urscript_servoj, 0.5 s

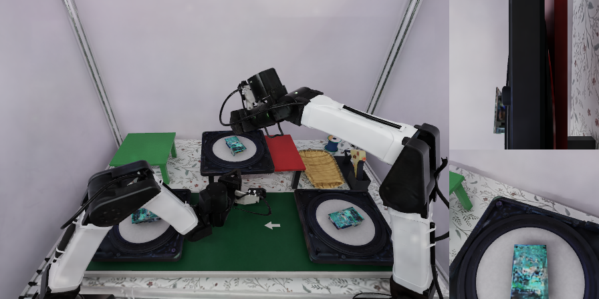R joints 43 114 115 -38 12 11, 433 -43 298, 73 38 -57, 45 -90 -2, 78. L joints -60 129 63 66 -41 91, 360 -21 137, 94 -34 1, 1 1 -100, 21. Camera -200 -4 667, 80 3 -60, 2 -100 -2
servoj([0.7457, 1.9823, 2.0003, -0.6549, 0.2142, 0.1909]) # right
rq_move(29) # right
servoj([-1.0523, 2.2563, 1.1008, 1.1552, -0.7109, 1.5840]) # left
rq_move(195) # left

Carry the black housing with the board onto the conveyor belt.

servoj([0.7074, 1.8718, 2.0202, -0.7189, 0.2276, 0.1476]) # right
servoj([-1.0524, 2.1816, 1.1086, 1.1204, -0.7113, 1.5950]) # left
rq_move(255) # left
